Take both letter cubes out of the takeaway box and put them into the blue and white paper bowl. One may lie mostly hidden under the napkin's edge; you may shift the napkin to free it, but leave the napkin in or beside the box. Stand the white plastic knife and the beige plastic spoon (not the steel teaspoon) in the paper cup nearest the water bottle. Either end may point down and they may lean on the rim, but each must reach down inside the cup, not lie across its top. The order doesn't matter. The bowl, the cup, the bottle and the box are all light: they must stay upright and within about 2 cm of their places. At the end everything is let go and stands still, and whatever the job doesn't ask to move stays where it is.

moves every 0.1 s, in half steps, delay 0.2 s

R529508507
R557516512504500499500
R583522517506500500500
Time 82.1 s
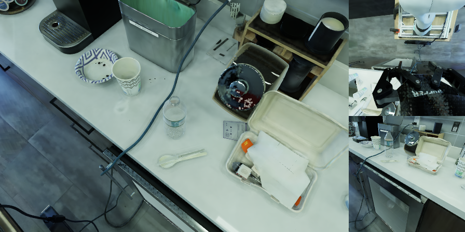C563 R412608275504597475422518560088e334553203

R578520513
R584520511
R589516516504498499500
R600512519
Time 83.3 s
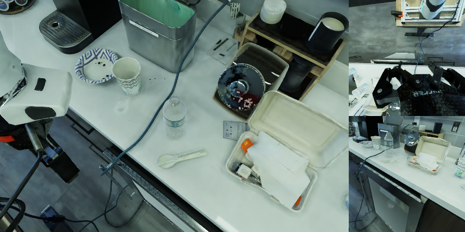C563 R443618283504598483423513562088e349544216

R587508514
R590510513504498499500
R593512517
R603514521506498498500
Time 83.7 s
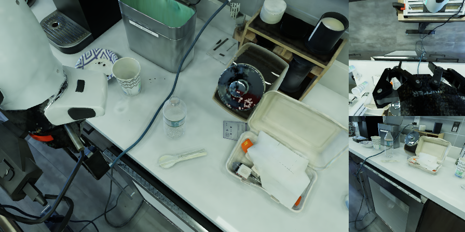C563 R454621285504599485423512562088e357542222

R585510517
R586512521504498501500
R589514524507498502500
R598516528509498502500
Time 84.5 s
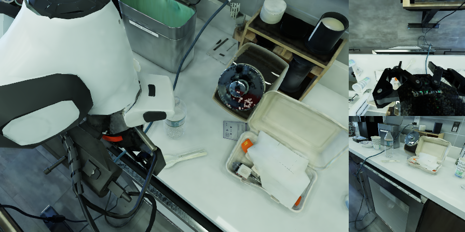C563 R476627289505599489423511562088e372541235

R582516522508498500500
R586520521506498500500
R591522522508498500500
R600526525508496500500
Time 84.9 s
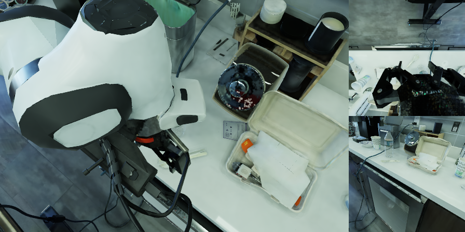C563 R487631291505600492423509563088e380543241

R586520519508496500500
R588524520506498500500
R592526521508498500500
R601530523508498500500
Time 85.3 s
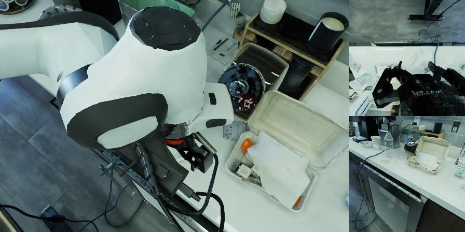C563 R498635293505600495422507563088e388546247

R586524519508498498500
R588528518506498498500
R590532520508498498500
R599536522508496498500
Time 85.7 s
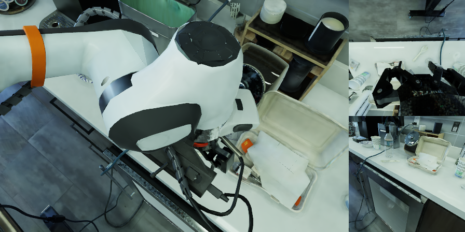C563 R509640296504600498423505563088e396550253

R583528517506496498500
R587534516506496498500
R588538520508498498500
R592540521508498498500
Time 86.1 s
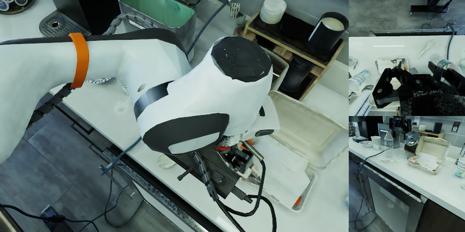C563 R519646297505600500423504563088e405556257

R579532518508498498500
R573532518508496498500
R565526518508496498500
R558522518508496498500
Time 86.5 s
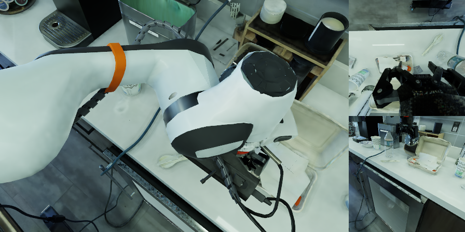C563 R528652298505600502423503564088e413563261

R552518517506496498500
R545514515506498500500
R535508514506498500500
R528504513506498500500
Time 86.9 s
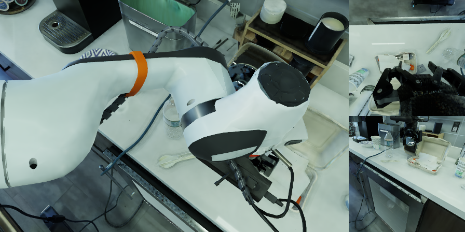C563 R535657299505600503423502563088e418568262

R523504510506496500500
R523502510506496500500
R523504510504496501500
R523506510504496501500
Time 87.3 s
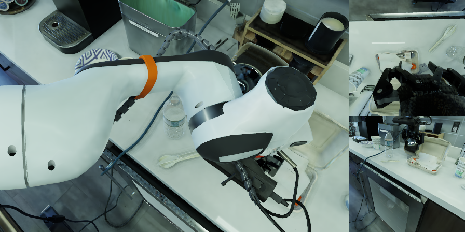C563 R538659300506600504423502564088e421571263

R519504509504496501500
R515500509505498503500
R512496507505498503500
R510494508505498503500
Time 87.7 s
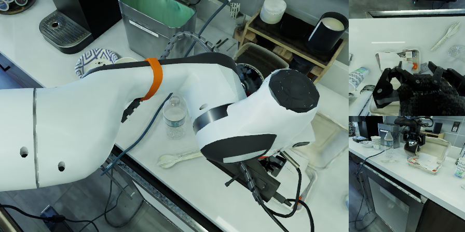C563 R540660300506600504423502563088e422573263

R508492506505496503500
R506492507505496503500
R505494505
R503496503
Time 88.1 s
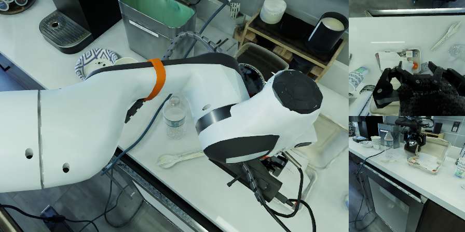C563 R541660301506600505422501563088e423574263

hold
hold
hold
hold
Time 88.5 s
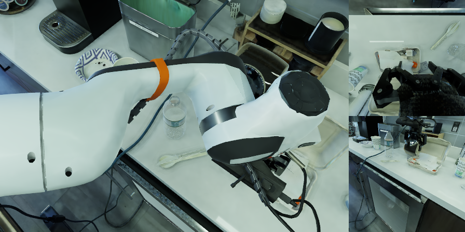C563 R541660301505600507422500562088e424575263

hold
hold
R506528492500496500462
R511556487498492501462
R516574483498490501464
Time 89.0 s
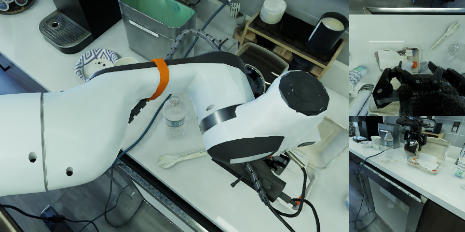C563 R541660301505600507421499562086e425576263

R519570485498490499474
R520562491499492496477
R518548497501496496486
R515538500501496496494
